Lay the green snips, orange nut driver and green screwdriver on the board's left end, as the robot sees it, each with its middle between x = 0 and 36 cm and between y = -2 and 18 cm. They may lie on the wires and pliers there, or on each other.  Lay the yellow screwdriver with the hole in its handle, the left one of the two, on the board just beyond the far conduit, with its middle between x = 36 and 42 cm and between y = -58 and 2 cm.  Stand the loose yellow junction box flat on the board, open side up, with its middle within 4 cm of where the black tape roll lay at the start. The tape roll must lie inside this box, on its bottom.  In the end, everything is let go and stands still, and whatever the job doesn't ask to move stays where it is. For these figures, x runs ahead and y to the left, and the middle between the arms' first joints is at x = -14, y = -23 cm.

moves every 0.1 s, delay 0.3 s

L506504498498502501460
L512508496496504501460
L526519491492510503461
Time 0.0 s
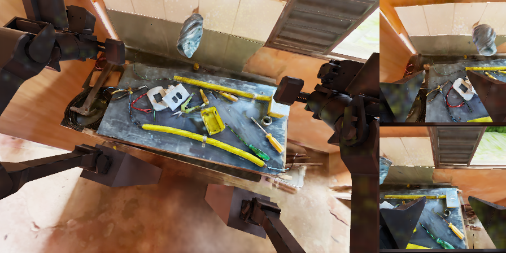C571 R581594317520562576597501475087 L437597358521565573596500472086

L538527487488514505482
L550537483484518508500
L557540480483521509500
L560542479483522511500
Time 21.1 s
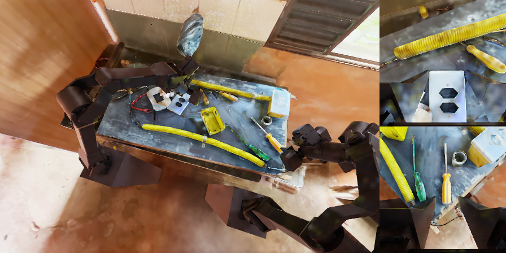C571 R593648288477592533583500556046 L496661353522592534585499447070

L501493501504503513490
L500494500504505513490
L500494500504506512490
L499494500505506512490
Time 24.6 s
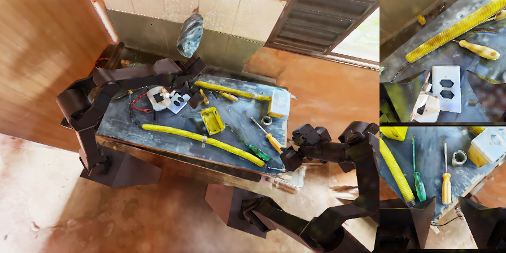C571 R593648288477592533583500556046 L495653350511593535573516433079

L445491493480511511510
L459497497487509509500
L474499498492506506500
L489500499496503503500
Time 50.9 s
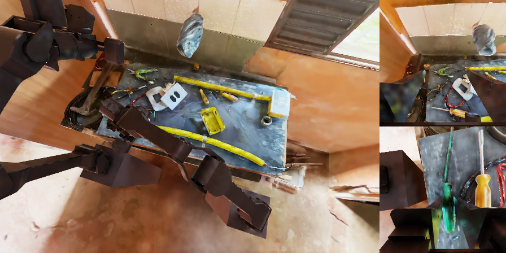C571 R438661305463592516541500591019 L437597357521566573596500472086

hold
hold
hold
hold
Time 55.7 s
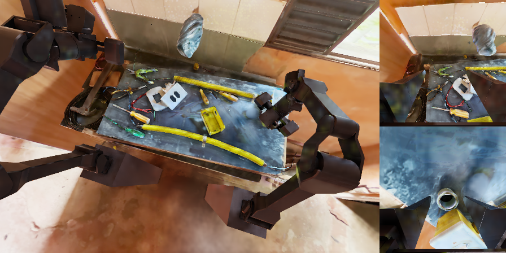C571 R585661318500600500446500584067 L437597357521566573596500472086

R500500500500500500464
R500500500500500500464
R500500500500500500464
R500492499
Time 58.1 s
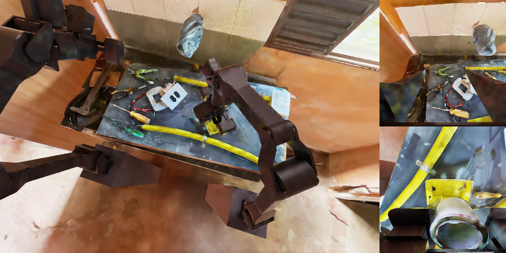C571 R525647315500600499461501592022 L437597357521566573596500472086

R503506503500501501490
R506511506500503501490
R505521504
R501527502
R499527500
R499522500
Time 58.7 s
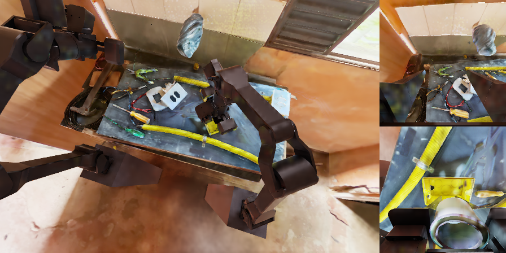C571 R527650317500600500463500593022 L437597357521566573596500472086

R500516500
R500513500
R500507500500500500529
R500503500500500500529
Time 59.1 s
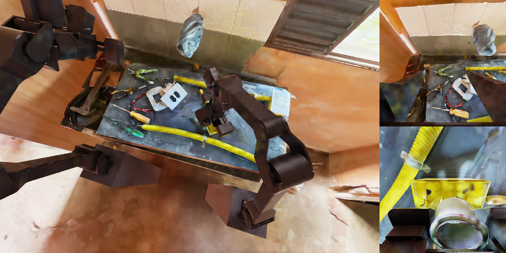C571 R527659317500600500463500593022 L437597357521566573596500472086

R500501500500500500526
R500500500500500500505
hold
hold
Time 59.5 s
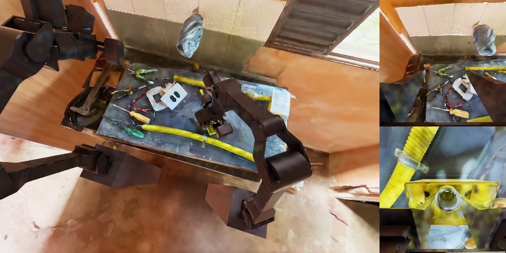C571 R527662317500600500463500593048 L437597357521566573596500472086

hold
R500492500
R500484500
R500470500
R500462499
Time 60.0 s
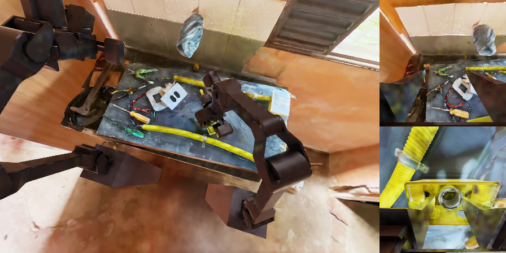C571 R527661317500600500463500593050 L437597357521566573596500472086

R500472499500511500536
R499486500500521500536
R499496500500531500522
R498498499500535501500
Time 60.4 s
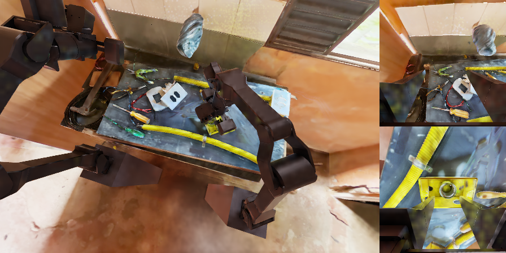C571 R527650317500600500465500594057 L437597357521566573596500472086

R498501499499537501500
R499499500500536501500
R499499500500536500500
R499499500500537500500
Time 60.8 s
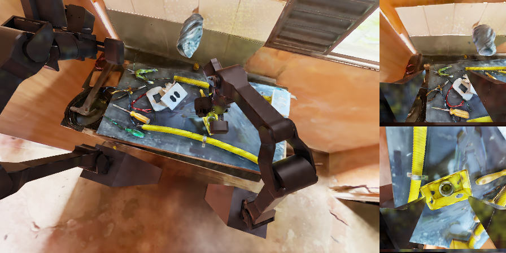C571 R526648317500600500507500600087 L437597357521566573596500472086

R499499500500537500500
R499500500500537501500
R499500500500537501500
R499500499499536501500
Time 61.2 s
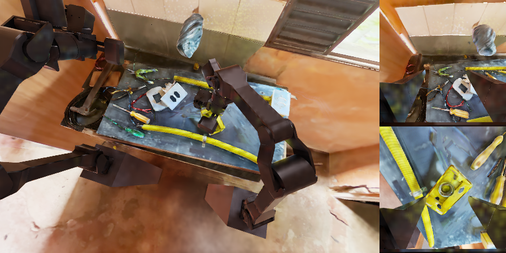C571 R526648317500600500554500584086 L437597357521566573596500472086

R499499499499528500500
R499499500500519500500
R500500500500509500500
R500500500500503500500
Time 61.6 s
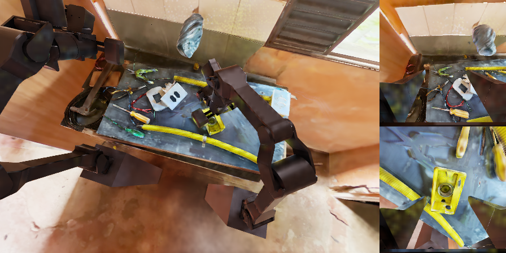C571 R525648317500600500588500548086 L437597357521566573596500472086

hold
hold
R500504501
R500510502
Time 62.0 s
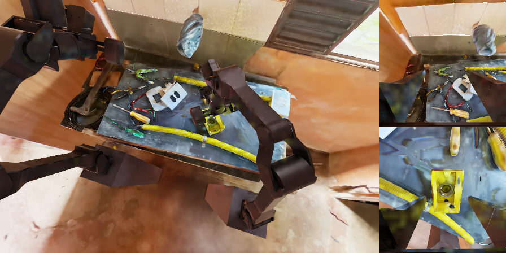C571 R525648316500600500593500537086 L437597357521566573596500472086

R500515501
R500517500
R500514500
R500511500
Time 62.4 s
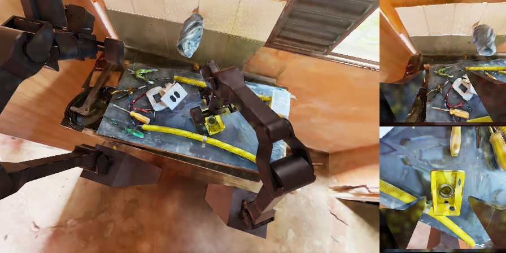C571 R525651317500600500593500537086 L437597357521566573596500472086

R501505501500500501460
R501501501500500501460
R501500500500500500460
R500500499500500500460
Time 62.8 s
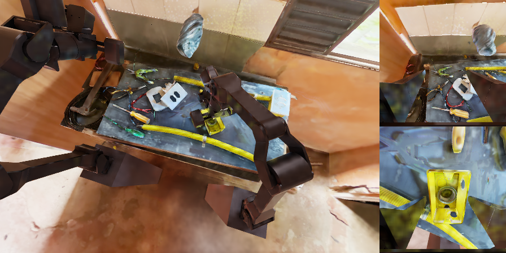C571 R525656317500600500593500537078 L437597357521566573596500472086

R500500499500500500460
R500500500500500500460
R500490500
R500479499
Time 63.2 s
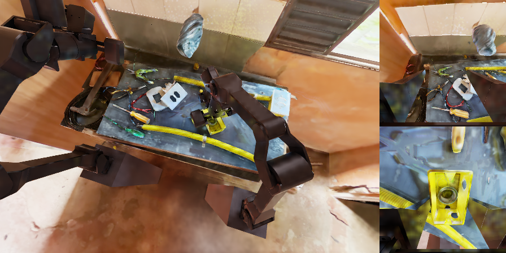C571 R525656317499600500593500537063 L437597357521566573596500472086

R500473500
R500473500
R500482501
R500494500
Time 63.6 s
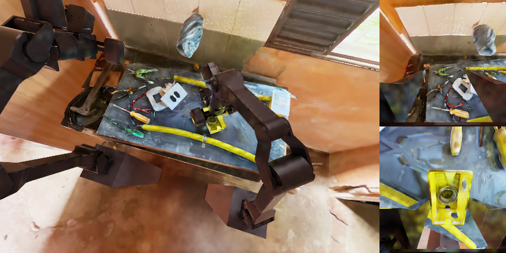C571 R525651317500600500593500537063 L437597357521566573596500472086

hold
hold
hold
hold
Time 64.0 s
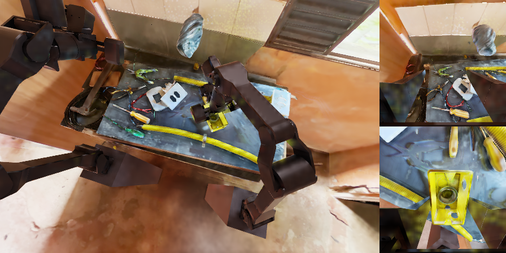C571 R525645317499600500593500537063 L437597357521566573596500472086

hold
R508500499
R515501498
R533500498
R546499498
R557499497
R558500497501500499490
R560500497
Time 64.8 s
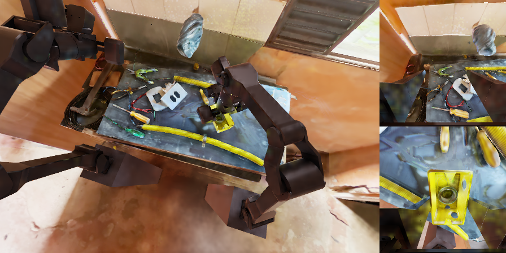C571 R534646316499600500593501537063 L437597357521566573596500472086

R561499497
R560499496
R558500497
R542508498
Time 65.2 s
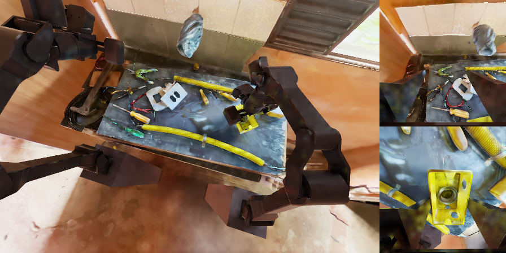C571 R558646315499600500593500537063 L437597357521566573596500472086

R528516499
R511520500
R504519500
R499515501
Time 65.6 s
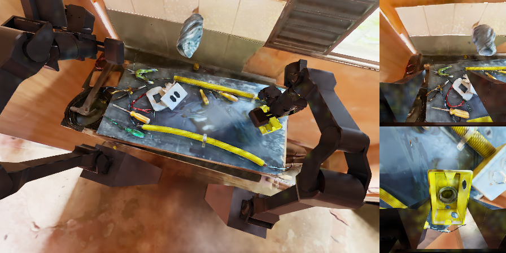C571 R578648314500600500593500537063 L437597357521566573596500472086

R500511501
R501505500500501499518
R500502500500501499518
R501500500500501500517
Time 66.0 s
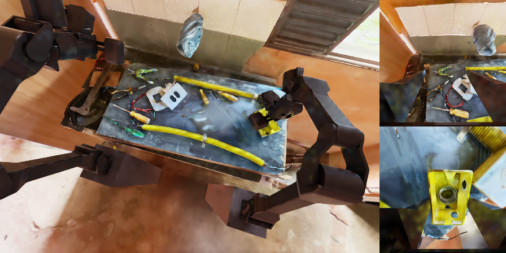C571 R579655314499600500593500537063 L437597357521566573596500472086

hold
hold
hold
hold
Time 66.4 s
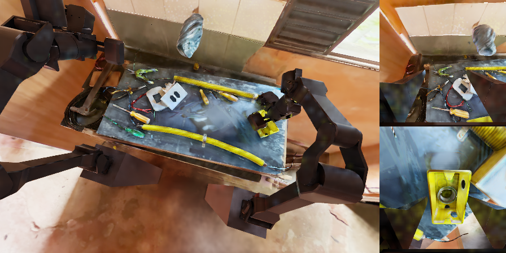C571 R580656314500600500593500536080 L437597357521566573596500472086

hold
R500491501
R499482501
R490472505
R481466509501500500500
R460477521503500501462
R444492529503500502462
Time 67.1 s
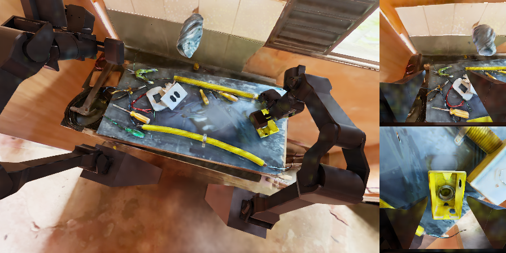C571 R579651314500600500593500536080 L437597357521566573596500472086

R433500535503500502477
R431501536503501501500
R431501536503501501506
R431502536503500502500
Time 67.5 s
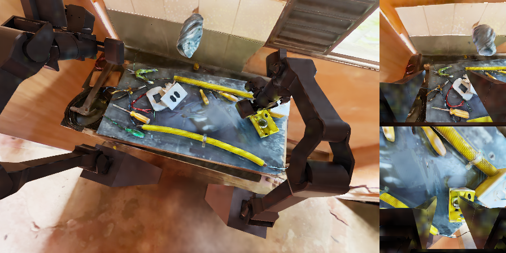C571 R562644323499600503593500537039 L437597357521566573596500472086

R438504534503501502500
R442506531503501501500
R459506521
R474504514502500500500
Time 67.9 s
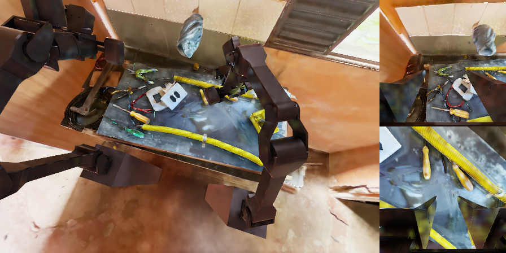C571 R534645337497600507593500536042 L437597357521566573596500472086

R490502507
R497501502
hold
hold
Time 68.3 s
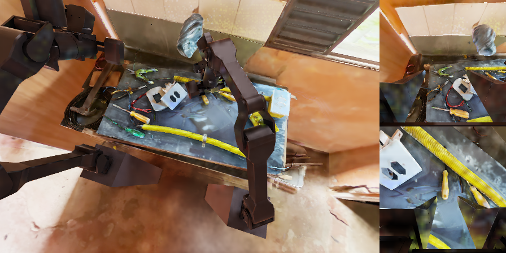C571 R519648345496599510593500536042 L437597357521566573596500472086

hold
hold
R500509501
R498519502
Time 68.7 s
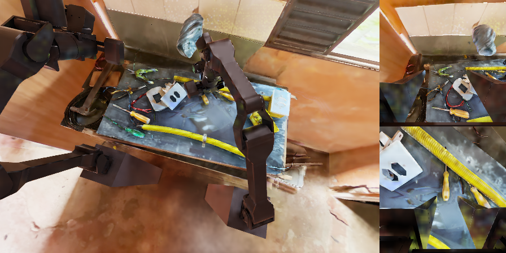C571 R518648345496599510593500536042 L437597357521566573596500472086

R498529503499501500500
R499534504
R499528503
R499519502
R499507500500500500460
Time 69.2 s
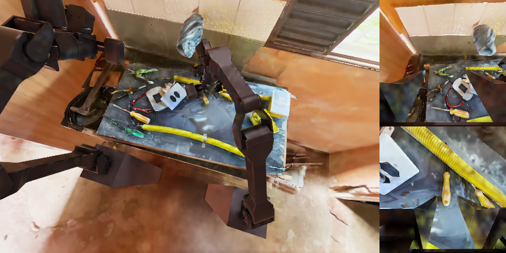C571 R518656346496599510594500535042 L437597357521566573596500472086

R500502500500500500460
R501500500500500500474
R500500500500500500485
R500500500500500500485
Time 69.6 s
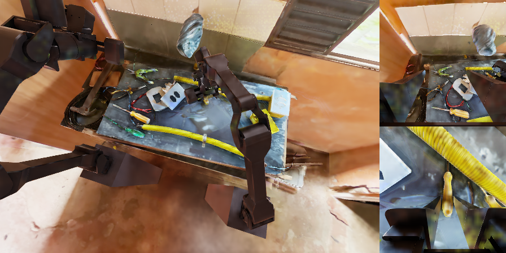C571 R518662347496599509594500535021 L437597357521566573596500472086

R500499500500500500485
R502500493
R505500486
R507501479
R508502476
R508500476
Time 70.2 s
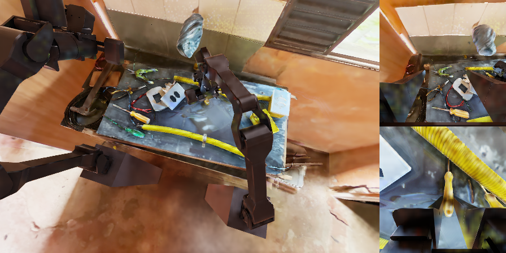C571 R518662345496600509594500535016 L437597357521566573596500472086

R508499477
R505483486
R502467494
R500465500
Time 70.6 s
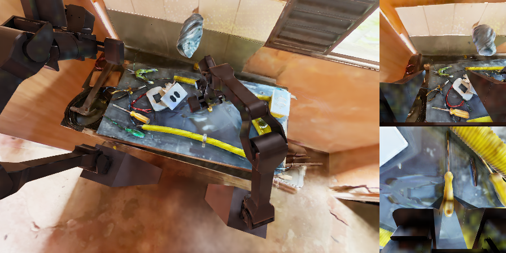C571 R522662336496599509594500535016 L437597357521566573596500472086

R500474499
R500488500
R500495500
hold
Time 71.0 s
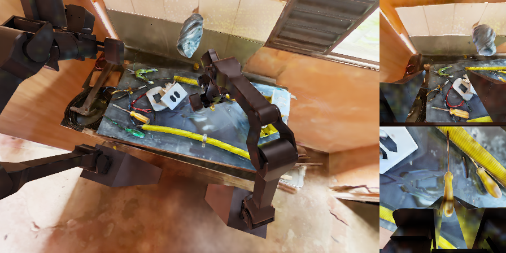C571 R523651333496599510594500535016 L437597357521566573596500472086

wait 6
R505500504500497499490
R511500507501494498490
R525500516503485496490
R535500523504478494490
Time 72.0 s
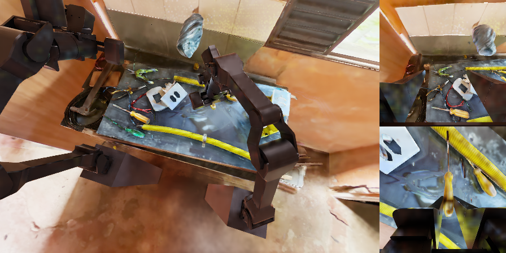C571 R523649334496599510593500536016 L437597357521566573596500472086

R547500532505471492490
R554500537507467491490
R556500538509465492490
R557500538509465492490
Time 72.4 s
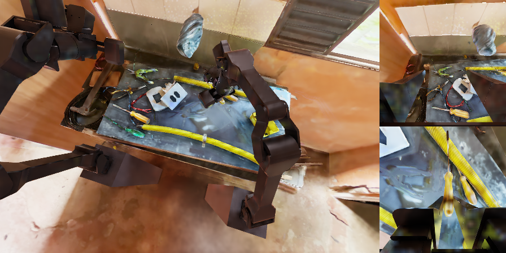C571 R534649341499599513583493556016 L437597357521566573596500472086

R551500535508468494490
R546500532508471496490
R530510522504480498490
R518520513500488499490
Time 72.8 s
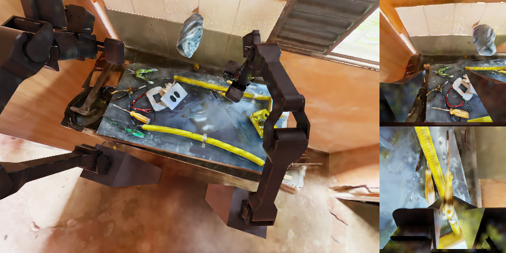C571 R556650356501597524547479586016 L437597357521566573596500472086

R505523505496495501490
R501521501495499501490
R499515500496500500490
R499512500497500500490
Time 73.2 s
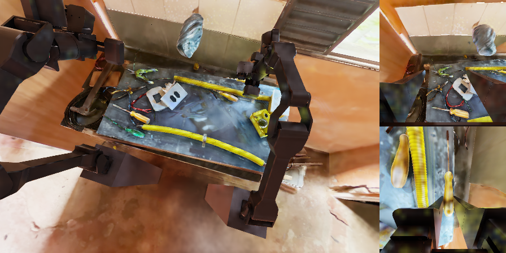C571 R567655364496596527524475594016 L437597357521566573596500472086

R500506500499500500516
R500503500500500500516
R500500500500500500515
hold
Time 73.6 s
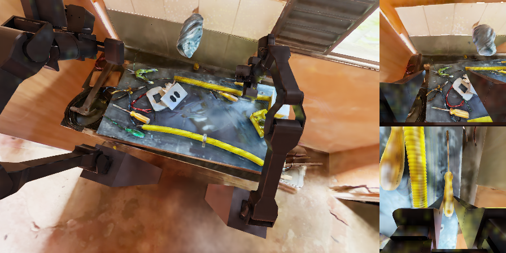C571 R567661364495597522523480595016 L437597357521566573596500472086

hold
hold
hold
hold
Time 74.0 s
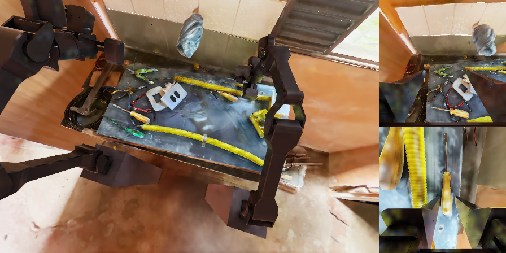C571 R567661364495597522523480595031 L437597357521566573596500472086

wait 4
R501491498
R501483495501500500500
R501461489504500500500
R501445484505500500500
R496443472501500500540
R491447463497500500540
